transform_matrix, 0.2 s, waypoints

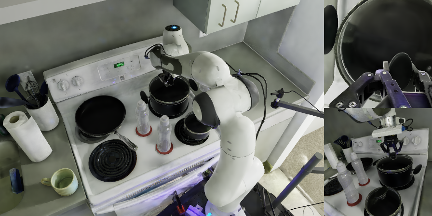R 606 -172 159, 4 0 -100, 2 100 0, 36. Camera -173 477 1147, 51 -39 -76, -61 -79 0
matrix: -0.999 0.015 0.037 0.606 0.015 1.000 -0.003 -0.172 -0.037 -0.002 -0.999 0.159; gripper: 0.036

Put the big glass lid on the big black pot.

matrix: -0.999 0.016 0.045 0.604 0.016 1.000 -0.001 -0.169 -0.045 0.000 -0.999 0.155; gripper: 0.000
